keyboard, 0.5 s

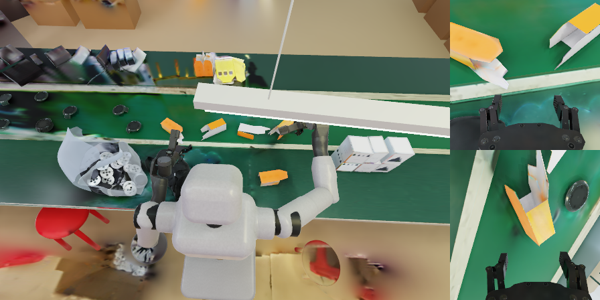R 386 1004 726, -8 86 51, -37 -50 78, 72. L -239 1055 636, 16 58 80, 98 1 -20, 72. Camera 1140, 0 87 50, 100 0 0

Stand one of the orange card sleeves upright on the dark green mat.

R> a32 f56 w44 k12 q12 l23
